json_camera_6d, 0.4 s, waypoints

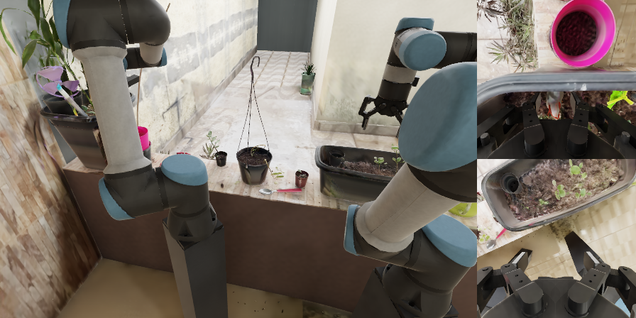R 433 -84 784, 0 85 53, 80 32 -51, 85. L -542 -233 1168, -21 79 58, -23 54 -81, 48. Camera 712, 0 -84 -55
{"right": {"position": [0.433, -0.084, 0.784], "rotation": [0.601, -0.424, 0.677, 0.799, 0.317, -0.511], "gripper": 0.085}, "left": {"position": [-0.542, -0.233, 1.168], "rotation": [0.952, 0.299, -0.070, -0.228, 0.535, -0.813], "gripper": 0.048}}

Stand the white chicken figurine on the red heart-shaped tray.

{"right": {"position": [0.433, -0.085, 0.784], "rotation": [0.601, -0.425, 0.677, 0.799, 0.317, -0.511], "gripper": 0.085}, "left": {"position": [-0.542, -0.228, 1.170], "rotation": [0.954, 0.290, -0.070, -0.222, 0.533, -0.817], "gripper": 0.048}}
